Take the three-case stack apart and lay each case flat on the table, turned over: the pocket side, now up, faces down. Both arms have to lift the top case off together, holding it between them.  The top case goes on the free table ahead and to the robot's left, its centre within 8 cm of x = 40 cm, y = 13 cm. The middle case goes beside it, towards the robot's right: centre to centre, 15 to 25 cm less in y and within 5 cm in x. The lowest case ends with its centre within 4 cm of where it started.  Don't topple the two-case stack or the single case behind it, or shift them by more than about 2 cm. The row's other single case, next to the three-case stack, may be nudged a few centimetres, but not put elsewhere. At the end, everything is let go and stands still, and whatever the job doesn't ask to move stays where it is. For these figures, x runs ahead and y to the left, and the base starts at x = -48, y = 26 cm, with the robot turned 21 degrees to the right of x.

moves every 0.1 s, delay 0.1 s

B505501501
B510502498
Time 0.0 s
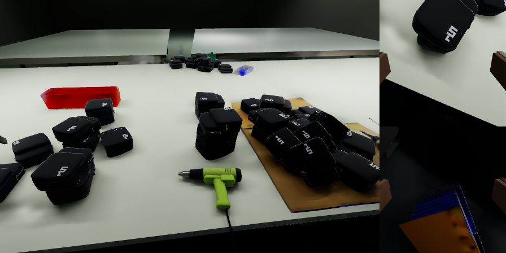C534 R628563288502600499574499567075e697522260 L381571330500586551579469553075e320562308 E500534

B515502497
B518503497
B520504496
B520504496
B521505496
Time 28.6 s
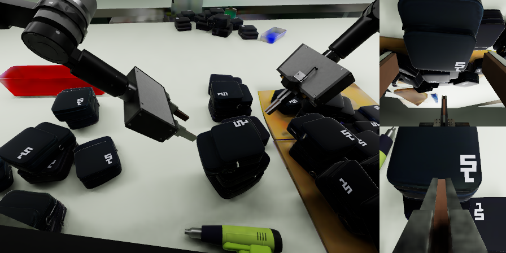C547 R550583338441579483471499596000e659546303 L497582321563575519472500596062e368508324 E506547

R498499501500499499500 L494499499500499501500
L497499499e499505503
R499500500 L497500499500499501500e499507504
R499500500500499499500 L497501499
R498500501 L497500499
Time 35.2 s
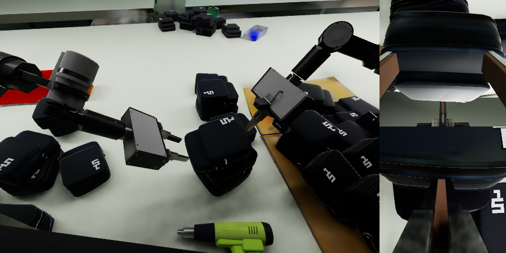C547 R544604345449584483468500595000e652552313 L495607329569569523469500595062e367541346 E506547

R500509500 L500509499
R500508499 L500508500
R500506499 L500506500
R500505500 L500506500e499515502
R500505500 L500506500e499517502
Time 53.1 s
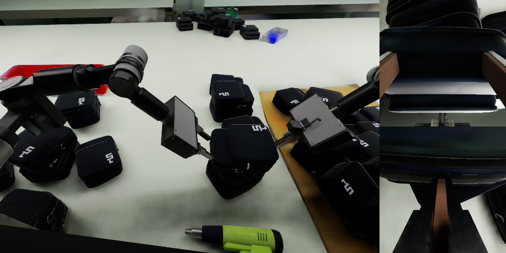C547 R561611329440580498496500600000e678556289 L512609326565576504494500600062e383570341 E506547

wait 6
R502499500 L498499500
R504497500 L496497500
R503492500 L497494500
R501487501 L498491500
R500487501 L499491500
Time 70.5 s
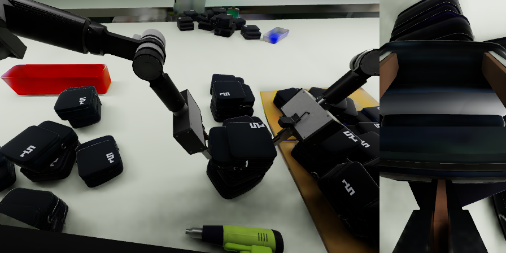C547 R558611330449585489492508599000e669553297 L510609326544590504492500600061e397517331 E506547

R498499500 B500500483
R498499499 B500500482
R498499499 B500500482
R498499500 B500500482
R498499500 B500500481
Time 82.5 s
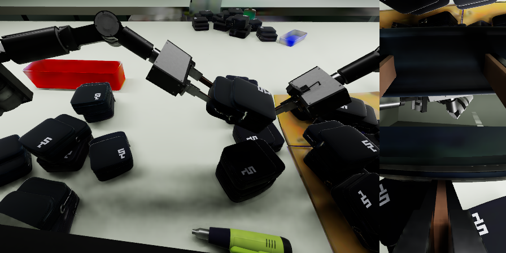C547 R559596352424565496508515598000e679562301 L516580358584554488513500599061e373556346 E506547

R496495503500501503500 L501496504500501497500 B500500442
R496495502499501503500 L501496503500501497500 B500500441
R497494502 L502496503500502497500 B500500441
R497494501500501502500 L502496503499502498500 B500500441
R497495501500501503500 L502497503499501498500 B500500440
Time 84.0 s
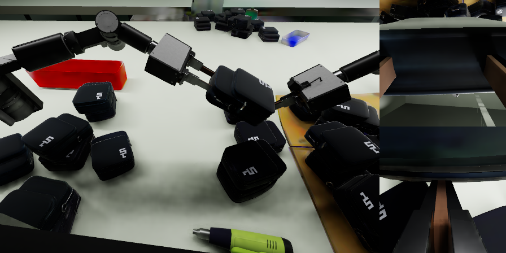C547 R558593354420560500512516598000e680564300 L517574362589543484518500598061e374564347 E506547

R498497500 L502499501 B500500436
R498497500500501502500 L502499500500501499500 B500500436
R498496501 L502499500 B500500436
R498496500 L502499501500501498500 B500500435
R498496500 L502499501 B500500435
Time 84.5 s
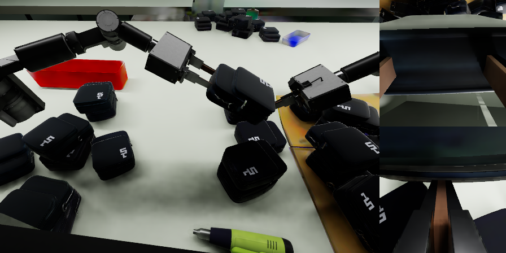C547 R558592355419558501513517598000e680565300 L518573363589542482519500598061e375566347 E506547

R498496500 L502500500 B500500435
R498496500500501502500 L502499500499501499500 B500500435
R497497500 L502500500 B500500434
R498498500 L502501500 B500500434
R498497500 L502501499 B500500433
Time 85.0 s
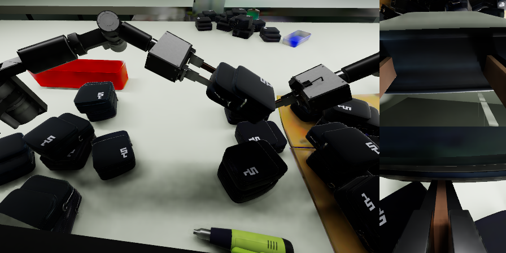C547 R557592355418557501513517598000e681565299 L518572363590540481520501598061e375567347 E506547

R498497500 L502501499 B500500433
R498498500 L502501499 B500500433
R498498500 L502501499 B500500432
R498497500 L502501499 B500500432
R498497500 L502501499 B500500432
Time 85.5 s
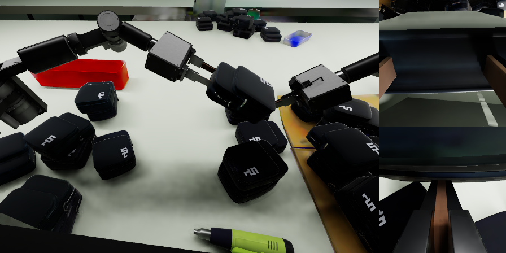C547 R555588351418557502514517598000e678561294 L515568360590540480522501598061e373563345 E506547

R498497500 L502502499 B500500431
R498497500 L501502499 B500500431
R498498500 L502501499 B500500431
R498498500 L502501499 B500500430
R498497500 L502501499 B500500430
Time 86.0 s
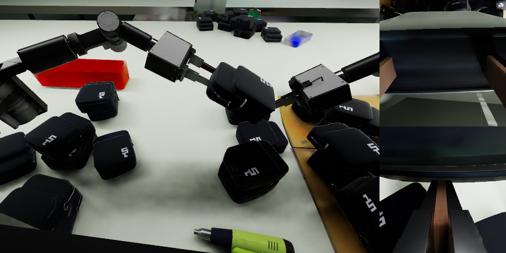C547 R555588351418557502514517598000e678561294 L515568360590540480522501598061e373563345 E506547

R498497500 L502501499 B500500430
R498497500 L502502499 B500500429
R498497500 L502502499 B500500429
R498498500 L502501499 B500500429
R498498500 L502501499 B500500428
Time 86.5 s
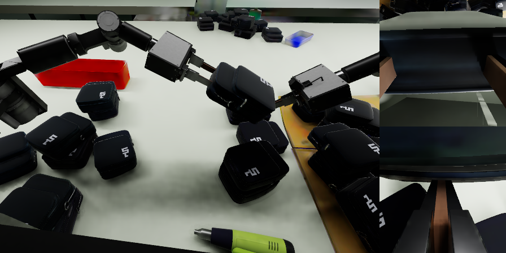C547 R555588351418557502514517598000e678561294 L515568360590540480522501598061e373563345 E506547

R497497499 L501502499497499501500 B500500428
R496497498 L500502498493497502500 B500500428
R494497498 L498502498488495503500 B500500427
R492498498500502501500 L497501498485495503500 B500500427
R491498497 L496501498484495504500 B500500427
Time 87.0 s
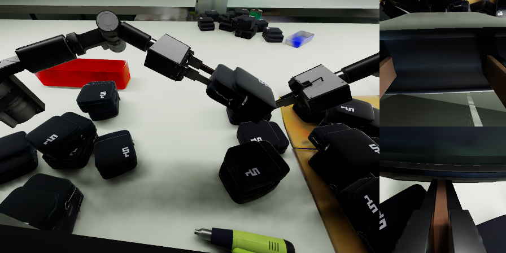C547 R554588350418557502515517597000e678561294 L515568360590539479516515598061e372562345 E506547

R491498497 L496502498484494504500 B500500426
R491498498500501500500 L497502499484494504500 B500500426
R491498498500502500500 L496502499484494504500 B500500426
R491497498 L496501498484494505500 B500500425
R491498497501501501500 L496502498484494505500 B500500425
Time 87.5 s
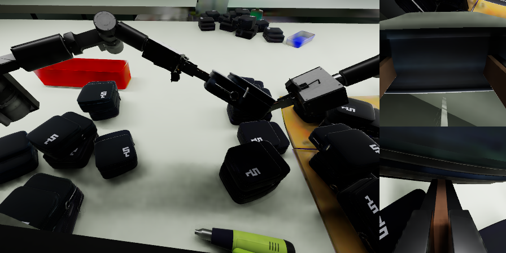C547 R552588349418557505518517597000e678560294 L512568359589539477503545589061e370560345 E506547

R491498497 L496502498484494504500 B500500425
R491498497500502501500 L497502498484494504500 B500500424
R492498498 L496502499484495505500 B500500424
R491498498 L496502499484495505500 B500500424
R492498498500501500500 L497502499484494505500 B500500423
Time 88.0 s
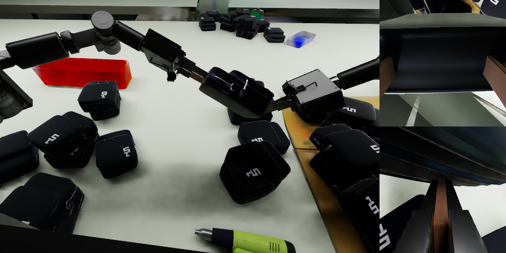C547 R549588347418557507520517596000e678559294 L510568359588539475489570571061e368557344 E506547

R492498498500502500500 L497502498485495505500 B500500423
R494498499 L498502498491497503500 B500500423
R494498499 L499503499492497502500 B500500422
R494498499 L498503499490496503500 B500500422
R494498499501501501500 L498502498490496504500 B500500422
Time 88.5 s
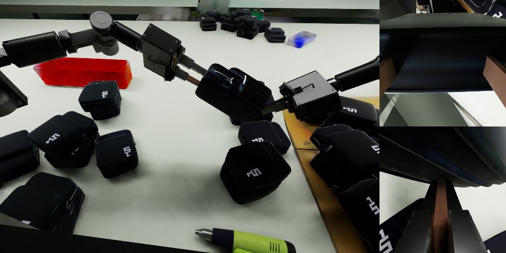C547 R547588346419557508522517596000e677558294 L508569358588539473479583552061e366555344 E506547

R495498500 L499502498494498502500 B500500421
R495498500 L500502499495499502500 B500500421
R495498499500501501500 L499502499493498503500 B500500421
R495498499 L499502498492497503500 B500500420
R495498500 L500503498493497502500 B500500420
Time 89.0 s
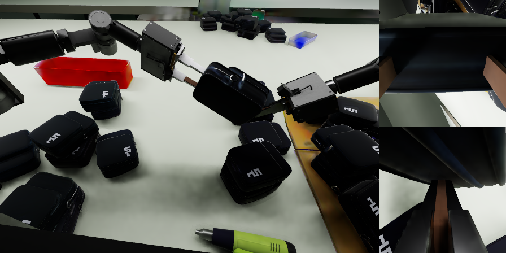C547 R545589345418557509523517596000e677558295 L507569358587540472473588539061e366553343 E506547

R496498500 L500502499495499501500 B500500420
R496498500 L500502498495499502500 B500500419
R496498500500501500500 L500503498494498503500 B500500419
R496497500 L499502498494498502500 B500500418
R495497500 L499502499494498502500 B500500418
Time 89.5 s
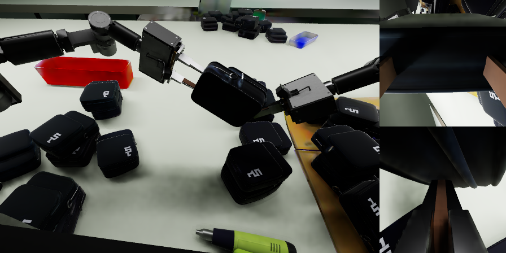C547 R544589345419557510524517596000e677558295 L506569358587539471468591528061e365552343 E506547

R495498500 L499502499494498502500 B500500418
R496498500 L500502498496498502500 B500500417
R496498500500501501500 L500502498496498502500 B500500417
R496498500 L500502498494498502500 B500500417
R496498499 L500503498493498502500 B500500416
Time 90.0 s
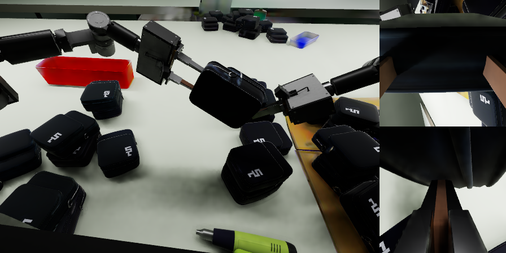C547 R543589344419557511525517595000e677557295 L505569358587539471464592518061e364551343 E506547

R497498500 L501503499496499502500 B500500416
R498497501 L501502499 B500500416
R498497501 L501502498 B500500415
R498497500 L502502498 B500500415
R498497500 L502502499 B500500415
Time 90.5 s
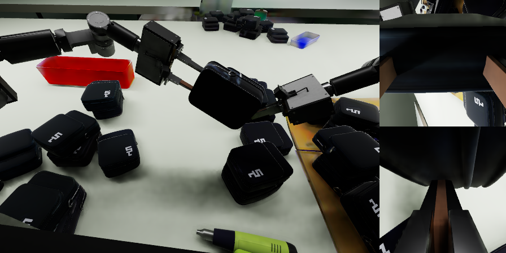C547 R543589344419557511525517595000e676557295 L505569358587540470463592513061e364551343 E506547

R498497501 L502502499 B500500414
R498498501 L502502498 B500500414
R498498501 L502502498 B500500414
R498497501 L502502498 B500500413
R498497500 L502502498 B500500413
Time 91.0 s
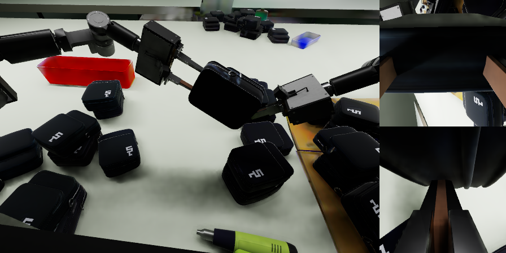C547 R543589344419557511525517595000e676557295 L504569358587540470462592512061e364551343 E506547

R499497500 L502503498 B500500413
R499498501 L502503498 B500500412
R498498501 L502502499 B500500412
R498497500 L502502498 B500500411
R498497500 L502502498 B500500411
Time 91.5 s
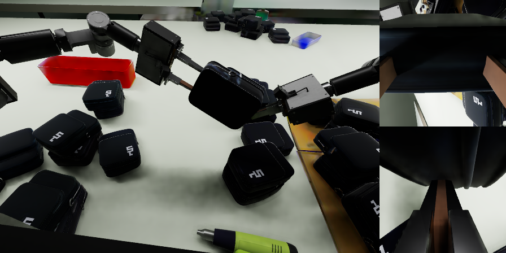C547 R543589344419557511525517595000e676557295 L505569358587540470462592512061e364551343 E506547

R498497501 L502502498 B500500411
R498497501 L502502499 B500500410
R497498500 L501503499497499501500 B500500410
R496498500501501501500 L500503499493498502500 B500500410
R494498500 L498503498488496504500 B500500410
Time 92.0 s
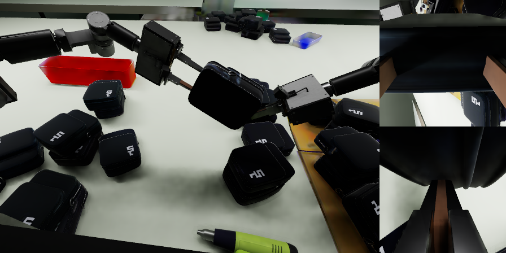C547 R542589344419557511525517595000e676557295 L504569358587539470461592509061e364550343 E506547

R492499499500502500500 L496503498485494506500 B500500409
R491499499 L495503498485494506500 B500500409
R491499499 L495503498485494506500 B500500409
R490499499501501501500 L495504498484494506500 B500500408
R490499499 L495504499484495506500 B500500408
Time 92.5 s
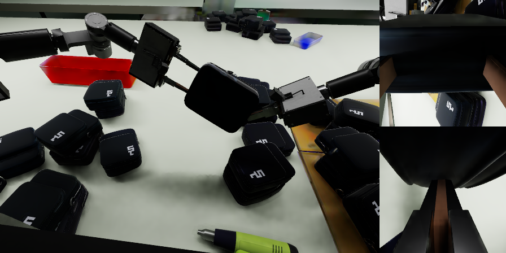C547 R540590343419558513527517595000e675556296 L502570358586539469453586479061e362548342 E506547

R491500499500501501500 L495504499484495506500 B500500408
R491500499 L495504499484494506500 B500500407
R491500499500502501500 L495504498485494507500 B500500407
R491500499 L495504498485494507500 B500500406
R491500499 L495504498484494506500 B500500406
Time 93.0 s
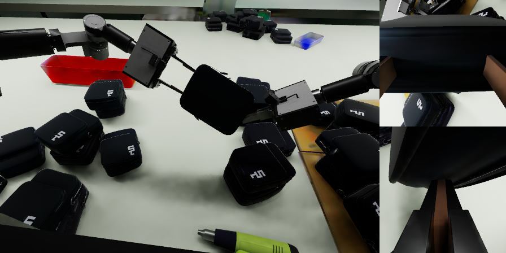C547 R536592342419557515530518594000e674555297 L499571358586540467448569449061e361545341 E506547

R491499499501501500500 L495504498484494506500 B500500406
R491500499 L495504498485494507500 B500500405
R491500500500501501500 L495504498486495506500 B500500405
R493499500 L497503498491497504500 B500500405
R494499500 L497503499492497504500 B500500404
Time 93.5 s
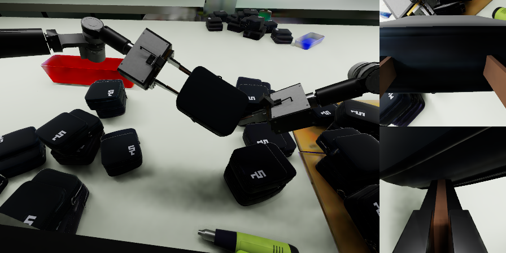C547 R533593341420557516531518593000e672553299 L496572358585539465449546428061e360542340 E506547

R494499500501501500500 L497504498490496505500 B500500404
R493499500 L497504498490497504500 B500500404
R495498501 L499502498495499502500 B500500403
R495498501 L499503499495498503500 B500500403
R495498501500501501500 L498503498493497504500 B500500403
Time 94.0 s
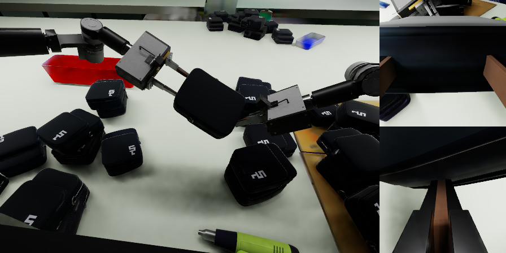C547 R531594341420558517532517593000e671552300 L494573358584540464451531419061e359540340 E506547

R495499500 L498503498493498503500 B500500402
R495499500 L499503498493498503500 B500500402
R496498501 L499503498495498502500 B500500402
R496498501501501501500 L499502498496499502500 B500500401
R496498501 L499503498495499502500 B500500401
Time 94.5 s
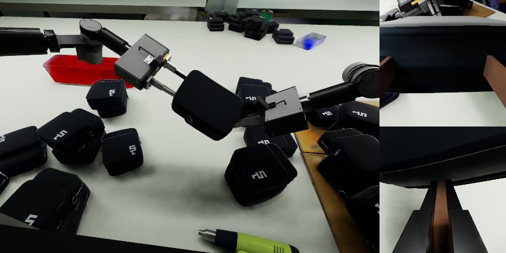C547 R530594340420558518533517593000e670552301 L493574358584540463453520414061e359539339 E506547

R496498500 L499503498495498502500 B500500401
R496498500 L499503498495498503500 B500500400
R496498501 L499503498495499503500 B500500400
R496498501e498493501 L499503498495499502500 B500500400
R497498501e498493500 L500502498496499502500 B500500399
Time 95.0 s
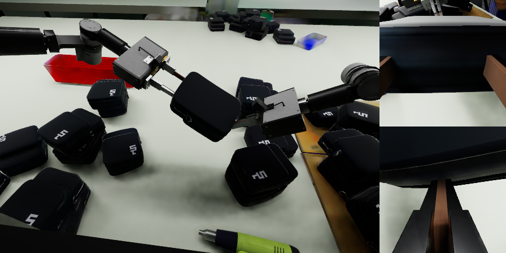C547 R529595340420558518533517593000e669551301 L492575358584540463455511411061e359538339 E506547

R497498501 L500502498496498502500 B500500399
R496498501500501501500 L499503498496498502500 B500500399
R496498501 L498503498495499502500 B500500398
R496498500 L499502498495499503500 B500500398
R497497501 L500502498497499502500 B500500398
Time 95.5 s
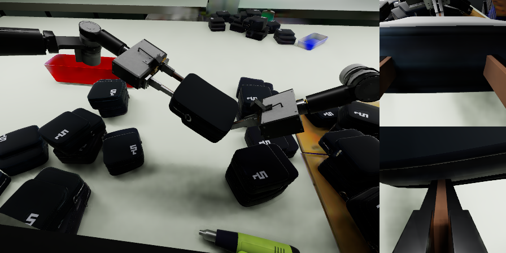C547 R528596340420558518534518592000e668549301 L492575357584540462458501409061e359538339 E506547

R498497501 L500501498 B500500397
R498497501 L501502498 B500500397
R498497501 L501502498 B500500397
R498497501 L501502498 B500500396
R498497501 L501502498 B500500396
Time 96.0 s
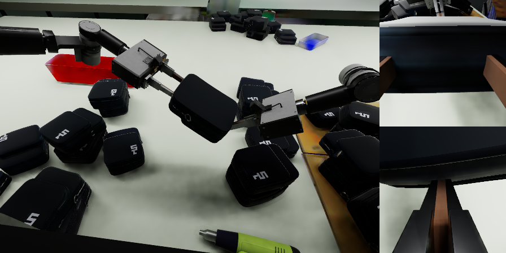C547 R528596340420558519534518592000e668549301 L491575357584540462459500409061e359537339 E506547

R498497501 L501502498 B500500395
R498497502 L501502498 B500500395
R498497502 L501502498 B500500395
R498497501 L501502498 B500500394
R499497501 L501502498 B500500394
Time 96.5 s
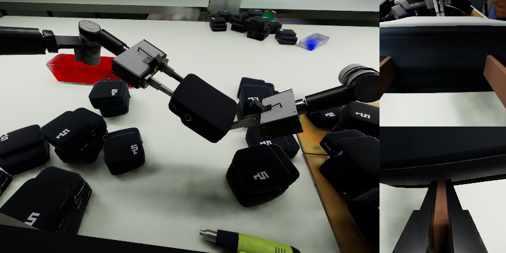C547 R528596340420558519534517592000e668549301 L491575358584540462459500409061e359537339 E506547

R499497501 L502502498 B500500394
R498497501 L501502498 B500500393
R498497501 L501501498 B500500393
R498497501 L501501498 B500500393
R498497501 L501502498 B500500392
